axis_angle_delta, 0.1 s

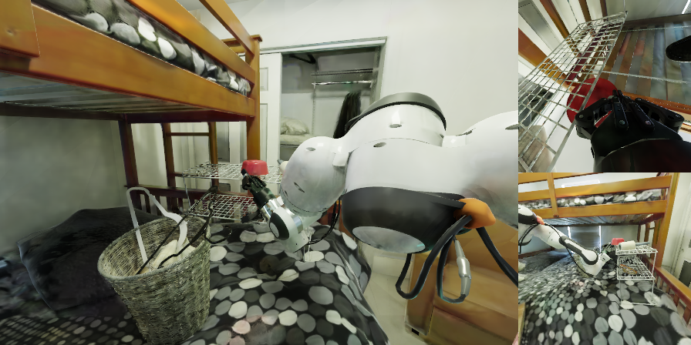R 791 159 389, 78 18 60, -38 89 23, 7. Camera 67 517 556, 85 -49 -20, -51 -86 0

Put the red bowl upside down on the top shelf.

position: 1.6 0.5 -1.5; rotation: -0.97 0.18 0.19 2.8; gripper: 0.0
